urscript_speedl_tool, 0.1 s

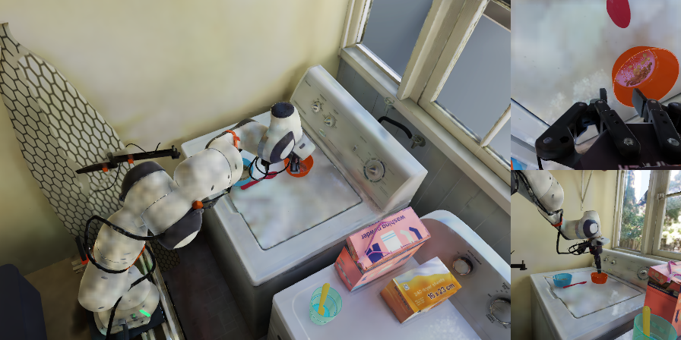R 158 1069 814, 22 97 13, 6 -15 99, 40. Camera 1178, 0 80 60, 100 0 0

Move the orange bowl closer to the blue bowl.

speedl(in_tool([0.001, 0.010, 0.098, 0.00, 0.00, 0.00]), a=5)
rq_move(141)
